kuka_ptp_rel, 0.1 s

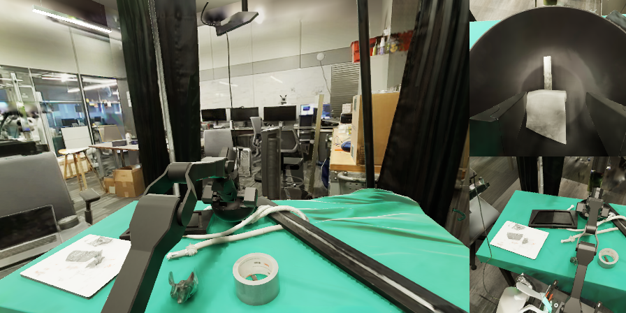R joints 14 143 130 -37 0 0, 617 153 62, 62 16 -76, 25 -97 -1, 56. Camera 5 -205 397, 85 48 -21, 48 -88 -5

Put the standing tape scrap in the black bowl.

PTP_REL {A1 -0.03, A2 -0.58, A3 -0.17, A4 -0.40, A5 -0.02, A6 -0.02}
GRIP(56.2)
